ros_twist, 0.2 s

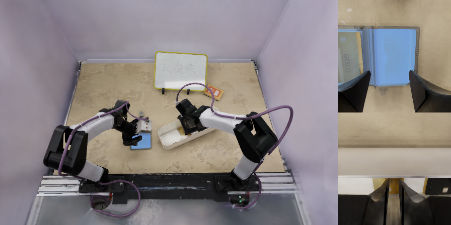R 255 -94 28, 32 13 -94, 39 -92 0, 16. L 217 166 33, -3 -56 -83, -100 -4 6, 63. Camera -159 13 957, 49 -1 -87, -1 -100 1

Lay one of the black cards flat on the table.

right_twist: {linear: {x: -0.002, y: 0.010, z: -0.006}, angular: {x: -0.07, y: -0.04, z: -0.01}}
right_gripper: {position: 0.057}
left_twist: {linear: {x: 0.000, y: 0.000, z: 0.000}, angular: {x: 0.00, y: 0.00, z: 0.00}}
left_gripper: {position: 0.064}
